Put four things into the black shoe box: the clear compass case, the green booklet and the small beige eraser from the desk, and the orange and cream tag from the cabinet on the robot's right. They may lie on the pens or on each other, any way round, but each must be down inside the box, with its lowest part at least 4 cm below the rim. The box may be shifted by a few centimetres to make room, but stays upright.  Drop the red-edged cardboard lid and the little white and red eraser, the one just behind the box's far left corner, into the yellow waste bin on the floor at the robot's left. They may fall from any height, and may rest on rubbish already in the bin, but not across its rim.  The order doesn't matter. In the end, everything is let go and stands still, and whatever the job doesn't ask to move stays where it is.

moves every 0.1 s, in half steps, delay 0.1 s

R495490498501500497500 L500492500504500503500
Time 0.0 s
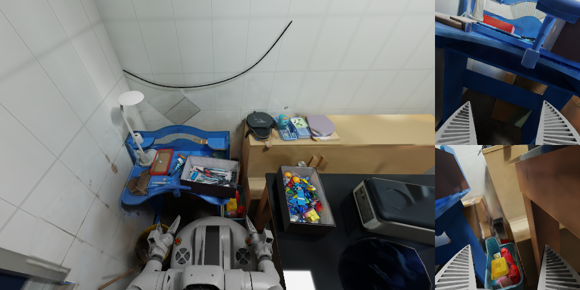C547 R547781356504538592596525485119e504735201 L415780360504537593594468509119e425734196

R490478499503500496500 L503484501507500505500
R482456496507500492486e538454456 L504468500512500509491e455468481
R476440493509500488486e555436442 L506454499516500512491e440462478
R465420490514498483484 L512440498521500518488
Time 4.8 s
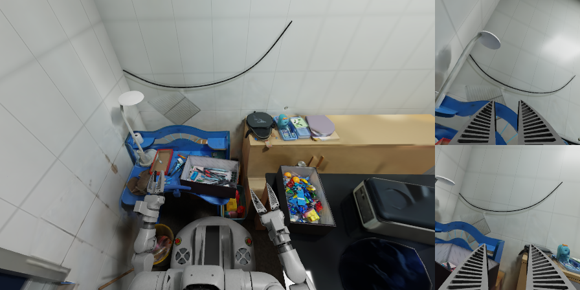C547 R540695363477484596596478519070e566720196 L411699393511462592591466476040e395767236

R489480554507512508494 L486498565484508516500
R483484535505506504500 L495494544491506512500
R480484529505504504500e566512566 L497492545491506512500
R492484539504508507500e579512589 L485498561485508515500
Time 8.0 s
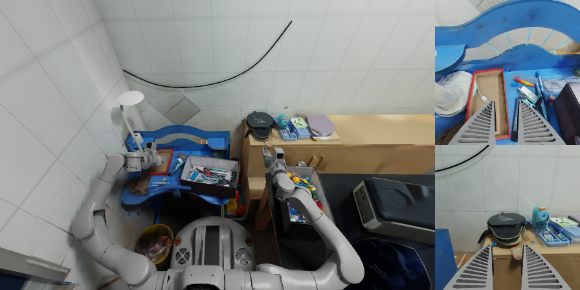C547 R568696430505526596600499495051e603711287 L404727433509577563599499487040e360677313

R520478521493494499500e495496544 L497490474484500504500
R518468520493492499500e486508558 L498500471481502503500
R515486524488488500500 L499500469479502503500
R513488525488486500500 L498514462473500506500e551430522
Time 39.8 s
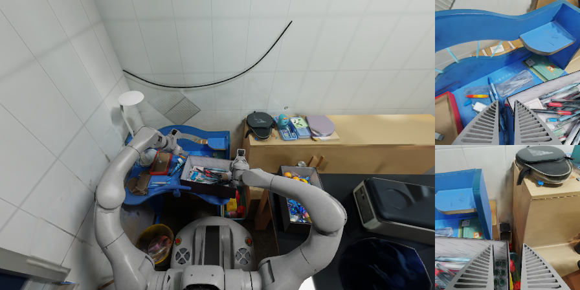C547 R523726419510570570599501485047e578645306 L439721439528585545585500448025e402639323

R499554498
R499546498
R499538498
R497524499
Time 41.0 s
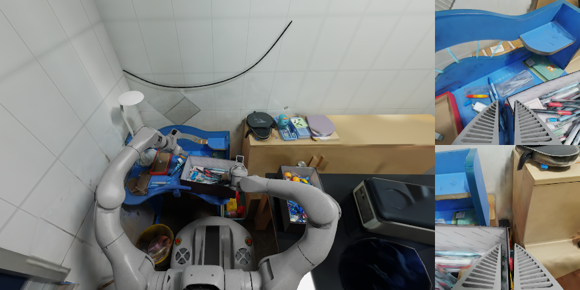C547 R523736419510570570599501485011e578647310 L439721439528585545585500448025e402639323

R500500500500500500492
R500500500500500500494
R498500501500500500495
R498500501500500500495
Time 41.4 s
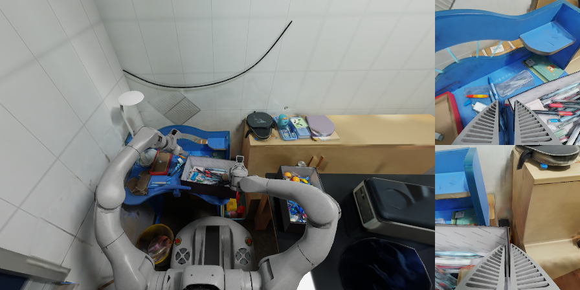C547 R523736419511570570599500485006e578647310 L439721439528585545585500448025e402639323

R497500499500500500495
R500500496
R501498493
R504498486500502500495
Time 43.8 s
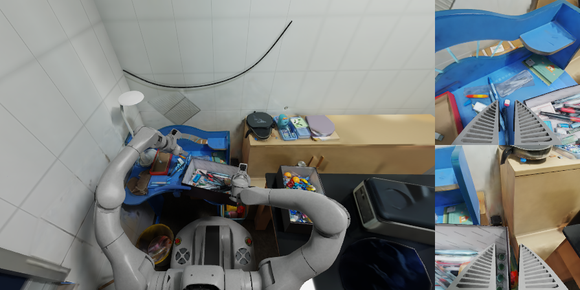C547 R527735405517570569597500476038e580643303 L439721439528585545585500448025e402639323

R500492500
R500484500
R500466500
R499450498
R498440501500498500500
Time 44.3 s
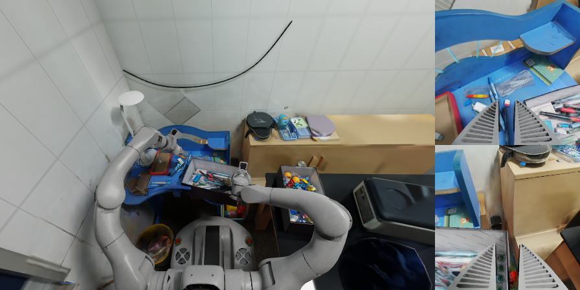C547 R527730405517571569597500476038e580643301 L439721439528585545585500448025e402639323

R496438502498496501500
R493442504498488501500
R491446505496480502500
R489454506496476502500
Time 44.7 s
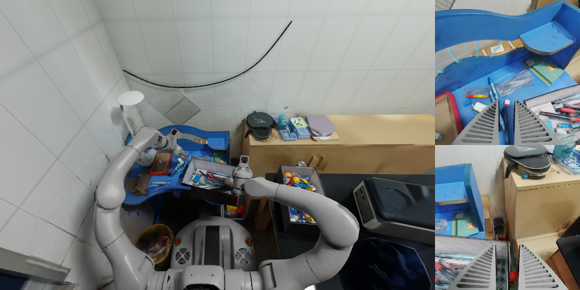C547 R526719405511572568599500484038e582642296 L439721439528585545585500448025e402639323

R492462507496476500500e512500475
R496476505496482500500e503492480
R499480503497488499500
R500490500
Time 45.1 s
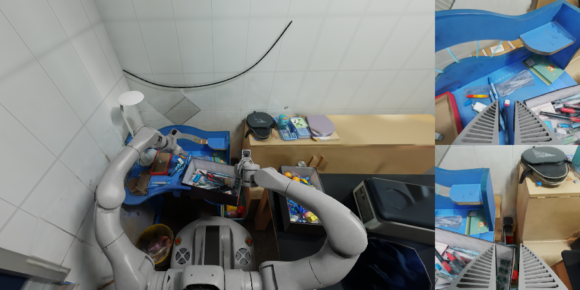C547 R525713406502574567600500497038e584642293 L439721439528585545585500448025e402639323

hold
hold
hold
L501512502500504500500
L501522506499506503500
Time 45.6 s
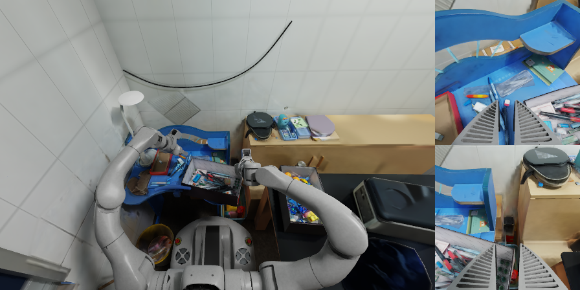C547 R525713406501574567600500498038e584642292 L439721440528585544585500447025e403640324

L508544514496510505500
L511558519493514504500
L513570520491516505500
L513572520494516506500
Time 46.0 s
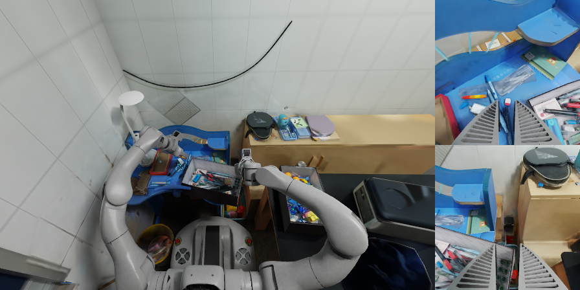C547 R525713406501574567600500498038e584642292 L440732442529588538580500440025e407644329

L513558516496512505500
L510548510496508502500
L510540510
L508538507498504501500
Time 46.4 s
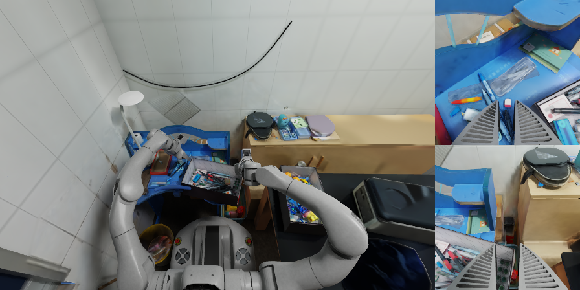C547 R525713406501574567600500498038e584642292 L442742445529590534576500435025e412650335

L506528506
L506522506
L505518504
L505514504
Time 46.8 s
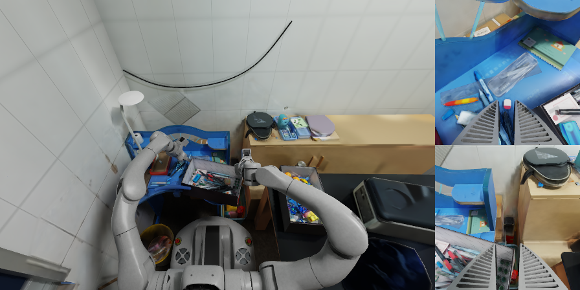C547 R525713406501574567600500498038e584642292 L442747445528590533576500434025e413653337

L507512501
L508512502
L508506502
L507506501
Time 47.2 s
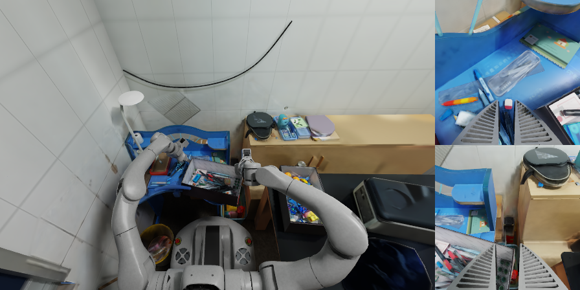C547 R525713406501574567600500498038e584642292 L442750445528590533576500434025e412654337

L508508502
L508508502
L507502501
L507498501
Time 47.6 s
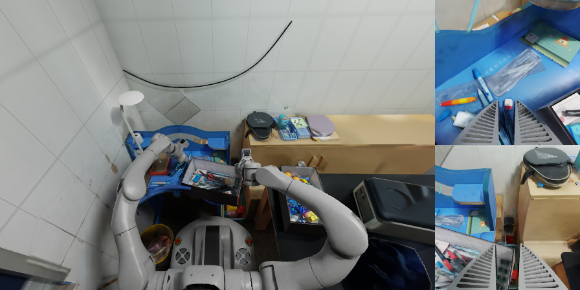C547 R525713406501574567600500498038e584642292 L442751445528590533576500435025e412654338

L508498502
L508496502
L508496502
L504498503
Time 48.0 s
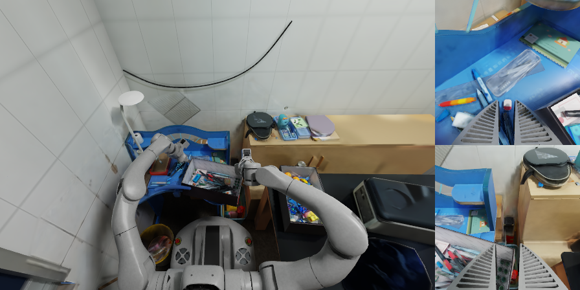C547 R525713406501574567600500498038e584642292 L443751446529590533575500434025e412654338

hold
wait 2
L503502501
L504506503
L504508503
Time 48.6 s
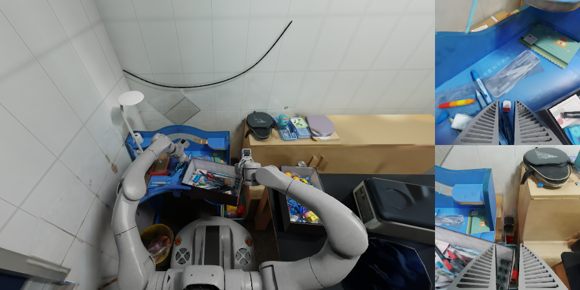C547 R525713406501574567600500498038e584642292 L444751446529590533575500434025e412654338

L505510504
L505510504
L502508504
L501508502
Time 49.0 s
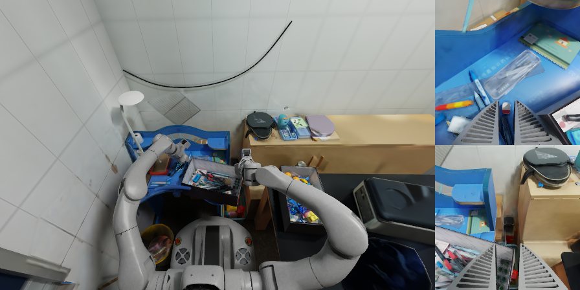C547 R525713406501574567600500498038e584642292 L444753446529590533575500434025e413655339

L499510503
L500510500
L500512500
L500512500
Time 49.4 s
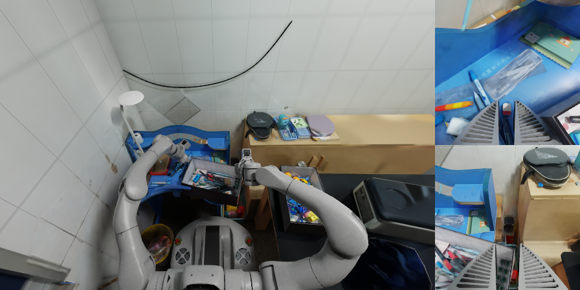C547 R525713406501574567600500498038e584642292 L444755447529590533575500434025e412656339

L499512498
L499512498
L501512497
L500500500
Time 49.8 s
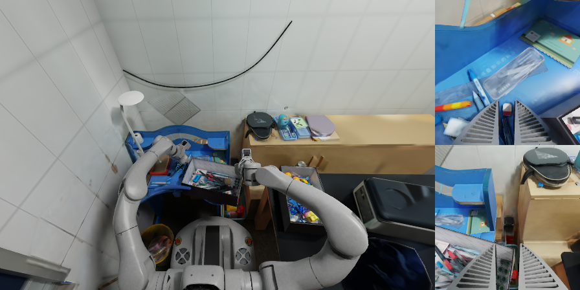C547 R525713406501574567600500498038e584642292 L444756447529590534575500434025e412657339

L500500500
hold
L495504498
L495502498
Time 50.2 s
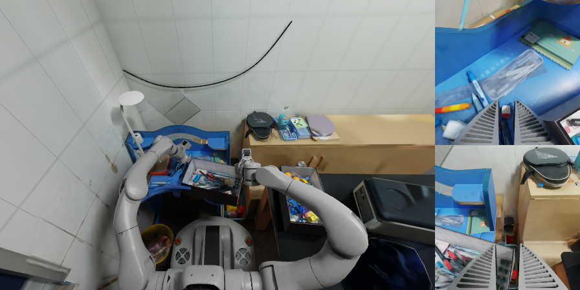C547 R525713406501574567600500498038e584642292 L445756447530589534575500434025e413657339

L495502498
L495502498500500500495
L496502497500500500495
L497500499501500502490
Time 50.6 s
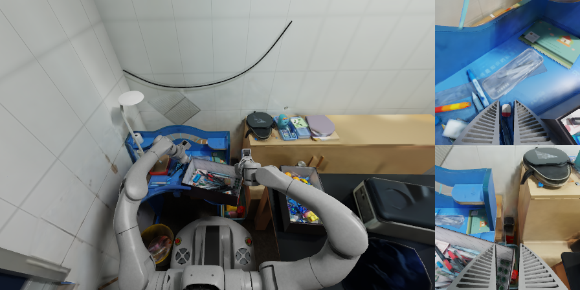C547 R525713406501574567600500498038e584642292 L445756447530590533575499434020e412657339

L499496503501500502490
L501496502500500500492
L500498500500500500494
L499502498500500500495
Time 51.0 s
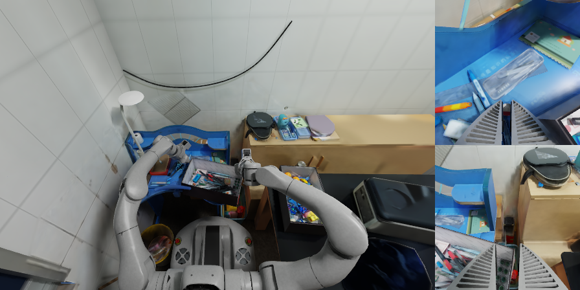C547 R525713406501574567600500498038e584642292 L445756447529590533575500434013e413657339

L499502498500500500495
L498484501500500500505
L498472501
L496452502
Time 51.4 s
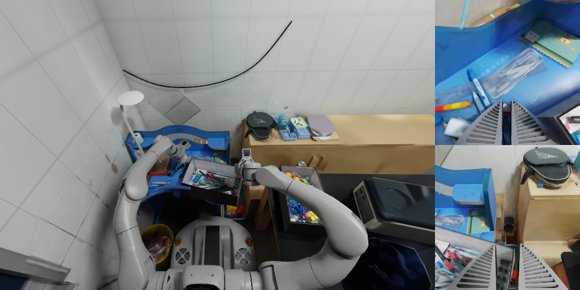C547 R525713406501574567600500498038e584642292 L444754447529590533575500434013e413656339

L496438502
L496442502
L498456501e503488494
L498478501
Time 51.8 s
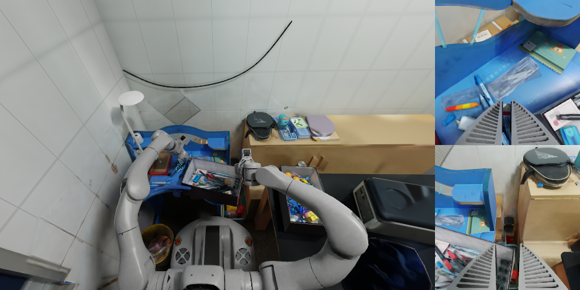C547 R525713406501574567600500498038e584642292 L444743447529590534575501434013e416654338

hold
L499506498
hold
hold
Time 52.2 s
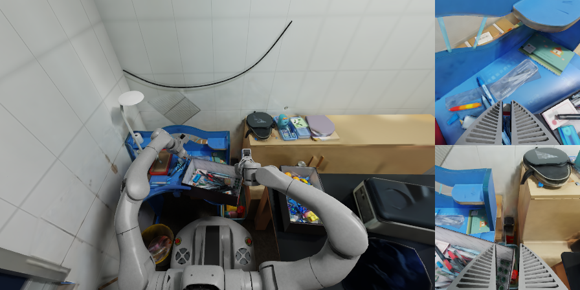C547 R525713406501574567600500498038e584642292 L443742447529590533575500434013e416653338

hold
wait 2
L495490498
L486480496500498500500
L469462494498496501500
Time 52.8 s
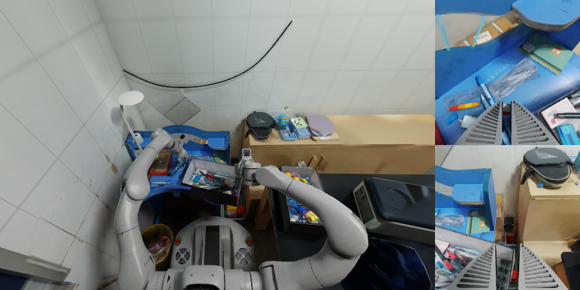C547 R525713406501574567600500498038e584642292 L443741447529590533575500434013e416653337

L456448490496494502500
L443442479496494505500
L434444468494492506500
L434460463496492505500
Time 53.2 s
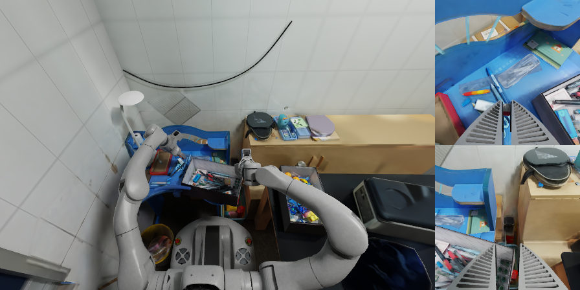C547 R525713406501574567600500498038e584642292 L432732442525592530578499437013e415650335

L439474460496492505500
L444482460496494505500
L446486459496494505500
L444490456494494506500
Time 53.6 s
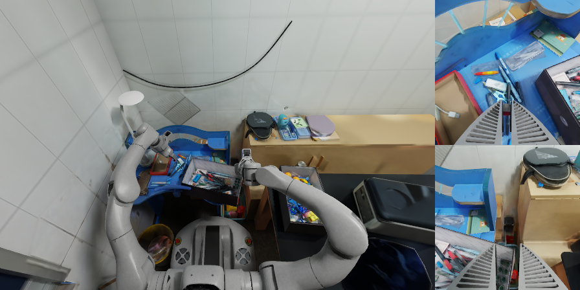C547 R525713406501574567600500498038e584642292 L421729433522594527581499441013e409644330

L441492455494492506500
L445492455493492504500
L443492454493494504500
L445492455496494505500
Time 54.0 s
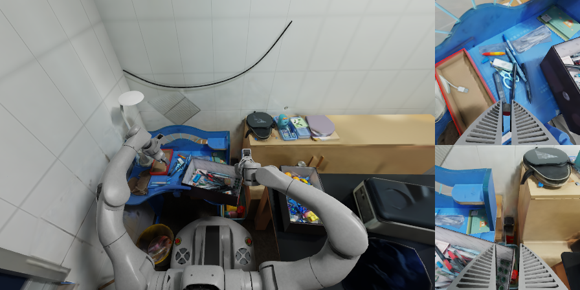C547 R525713406501574567600500498038e584642292 L409729424517596523584499445013e404640325

L446492452496494505500
L445492450493494504500
L449494453493494504500e494480473
L456498449493494504500e496478472
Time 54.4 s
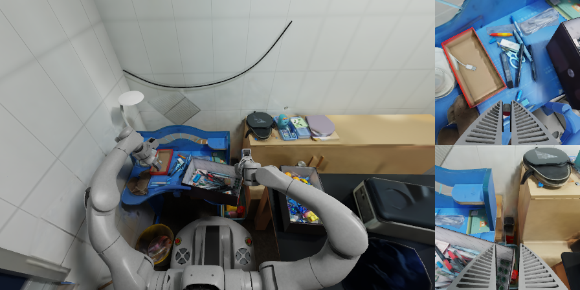C547 R525713406501574567600500498038e584642292 L397729414512598518587499450013e399637319

L466494446494498506500
L468496447492498507500
L466502441491496505500
L468508438489496506500
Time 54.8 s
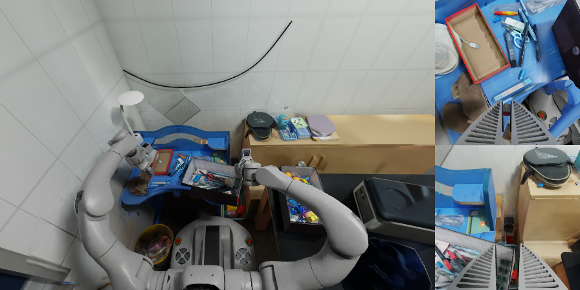C547 R525713406501574567600500498038e584642292 L390729402508599513588499452013e397633314

L470508437489498506500
L473508435489498506500
L472510433489498506500
L472510436489498506500
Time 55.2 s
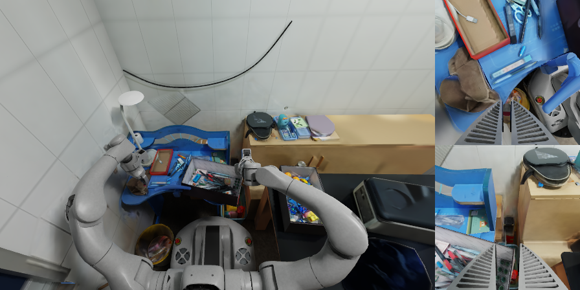C547 R525713406501574567600500498038e584642292 L384732389504600505589499453013e395631309

L473510435489498506500
L475510434489498506500
L475510438489498506500
L475510438489498506500
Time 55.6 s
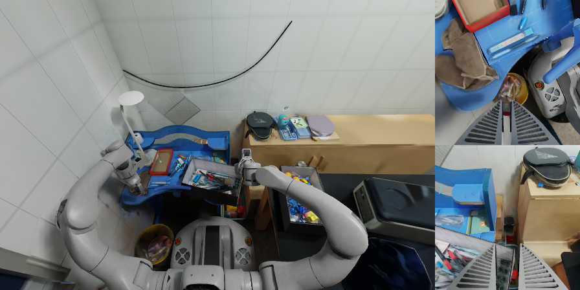C547 R525713406501574567600500498038e584642292 L378735376499600497589499455013e392629304

L477510433489498506500
L485506451493500504500
L489502463493500504500
L487504459493500504500
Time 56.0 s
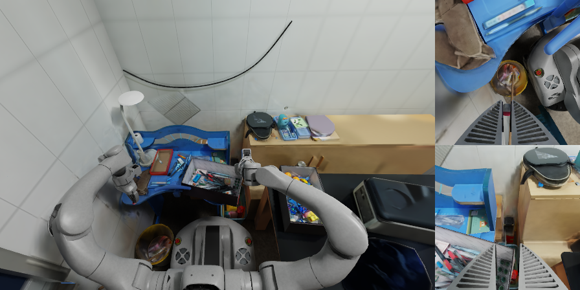C547 R525713406501574567600500498038e584642292 L375737366496599490590499456013e391628300

L491504466495500503500
L496502480
L495500491
L495500496
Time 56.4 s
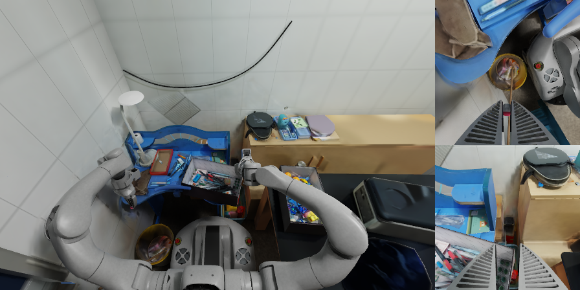C547 R525713406501574567600500498038e584642292 L374737361495599488590499456013e391627298

L497500499498500501528
L499500498498500501528
L497500499500500500517
hold
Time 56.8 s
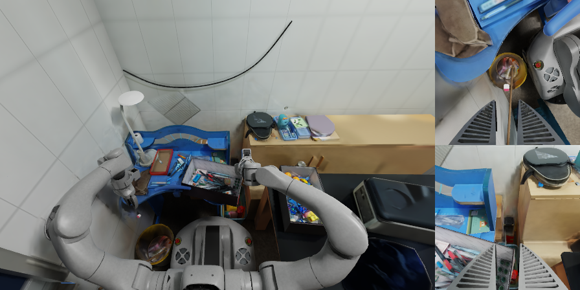C547 R525713406501574567600500498038e584642292 L374737360495599487590499456039e391627298

hold
hold
hold
L505480509504502500500
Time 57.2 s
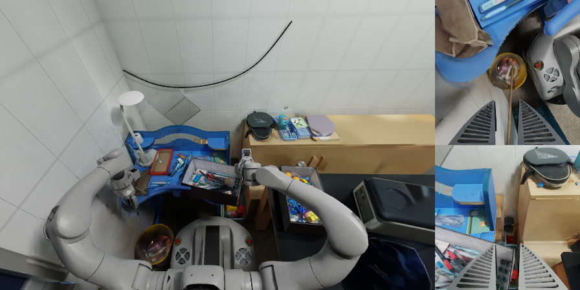C547 R525713406501574567600500498038e584642292 L374737360495599487590499456039e391627297

L510460515508506498500
L513450520509508495500
L512448521509508495500
L508468514505504497500
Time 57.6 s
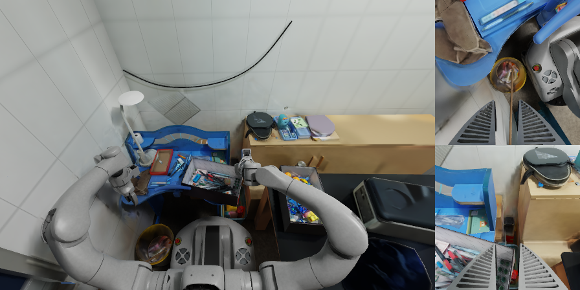C547 R525713406501574567600500498038e584642292 L376729364497600493587499451039e393625295

L503488505
hold
hold
hold
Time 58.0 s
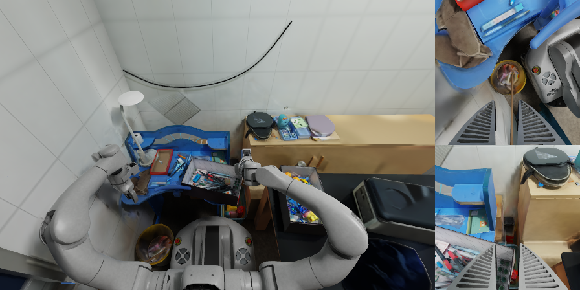C547 R525713406501574567600500498038e584642292 L376727364497600493587499451039e394624294

L508492510504502498500
L516486516505502497500
L533474532509506495506
L546468543510510492506
L533478532506508494500
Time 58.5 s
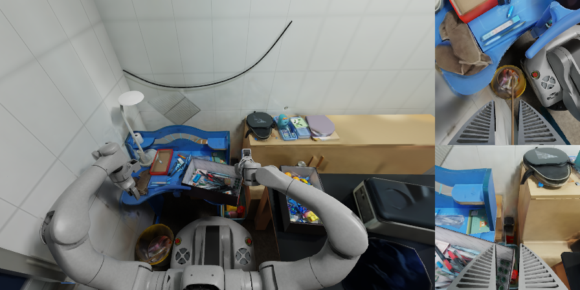C547 R525713406501574567600500498038e584642292 L382723370500600499585499447043e395624294

L532480530506506494506
L544472539510508492506
L550466545511510492500
L531480527506506494500
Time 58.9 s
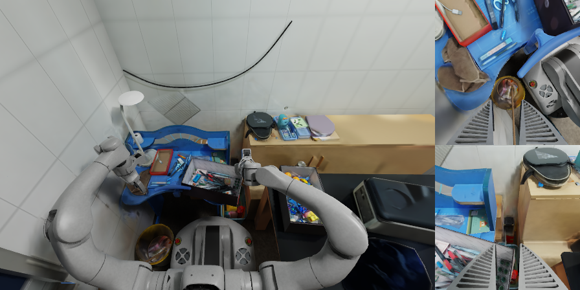C547 R525713406501574567600500498038e584642292 L389717378504600505582499443048e396624294

L531482527506506494506
L544474538508510493506
L552466545509512491500
L532482528506506494500
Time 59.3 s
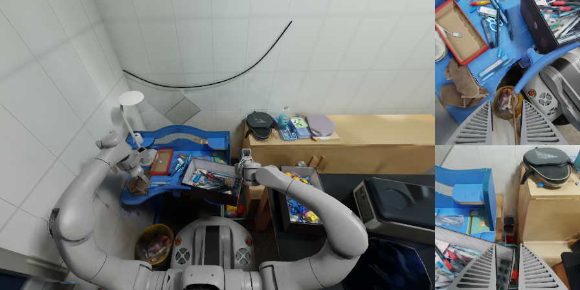C547 R525713406501574567600500498038e584642292 L396711385509599510578499438053e398624296

L531484531506506494506
L544478542510508492506
L549476548510510490500
L547484552510510490506
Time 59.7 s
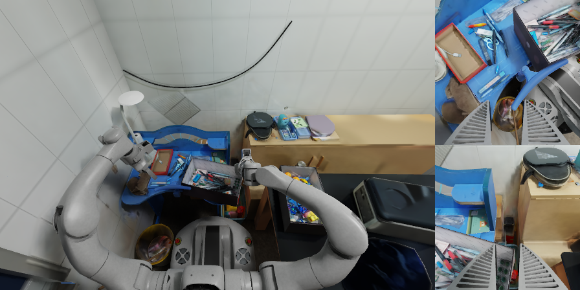C547 R525713406501574567600500498038e584642292 L404707392515598516575500434057e399624299

L549494555510510490505
L543500554509508491500
L542508555508506489506
L542516559509508488506
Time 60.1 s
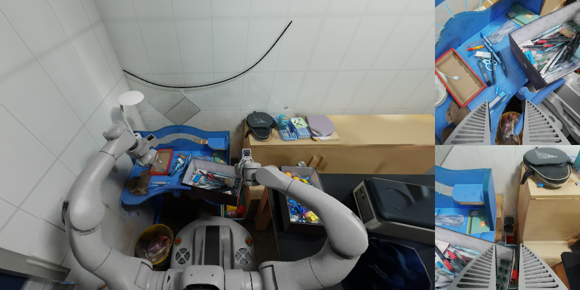C547 R525713406501574567600500498038e584642292 L413705404522595522571500429063e399626304

L542520559509508488500
L542520559509506488506
L542522559509506488506
L542524559509506488500
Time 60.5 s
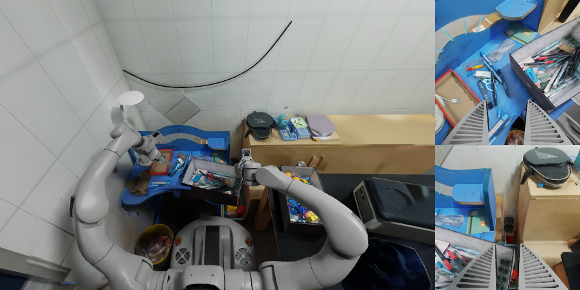C547 R525713406501574567600500498038e584642292 L421708416531591528567500426070e398630310

L525516537504504491500
L524516535504504491505
L537516550508506489505
L542522559509508488500
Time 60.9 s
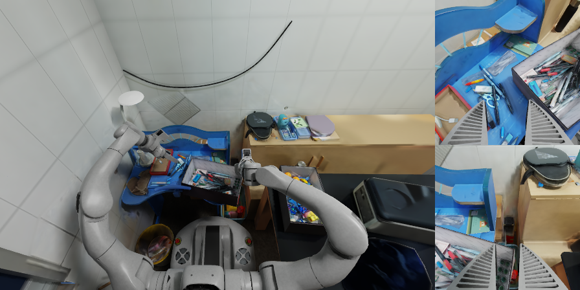C547 R525713406501574567600500498038e584642292 L428711425538587531564499423073e397634315

L525518537505504493500e491524525
L526518536505504493506e492526527
L530520550506504490506
L535526560508506489500
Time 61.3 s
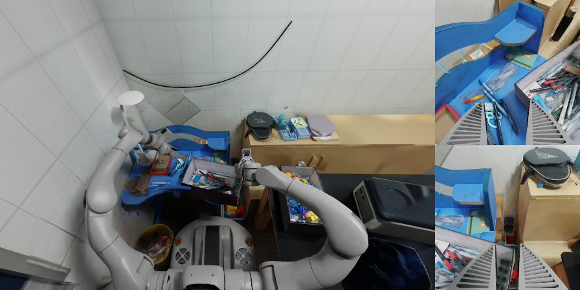C547 R525713406501574567600500498038e584642292 L434713434545583534561500420078e397639321

L526518536505504493500
L523526533505502493500
L532530546508504489500
L532538551507504487500
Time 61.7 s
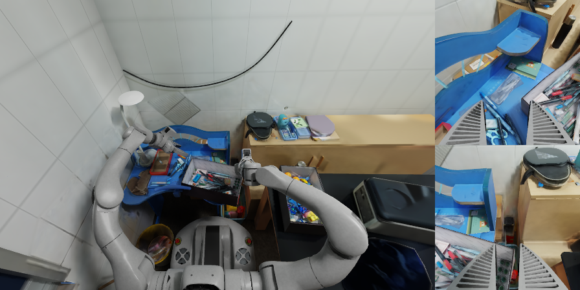C547 R525713406501574567600500498038e584642292 L439717443551578537558500419078e398645328

L529548548505504488505
L526556547505502488505
L524560544505502488500e496558539
L520564537502502487500
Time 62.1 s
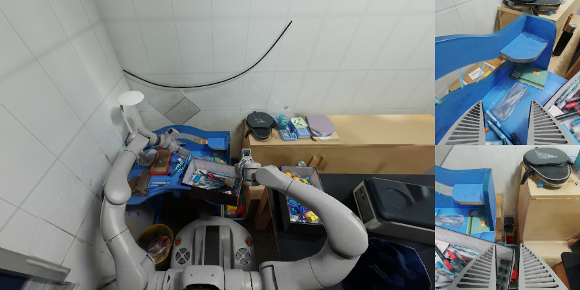C547 R525713406501574567600500498038e584642292 L446725453558571539556500417082e399655335

L510574535500500488500
L513564527500502491500
L518554515501504493500
L517550511501504493500e503542519
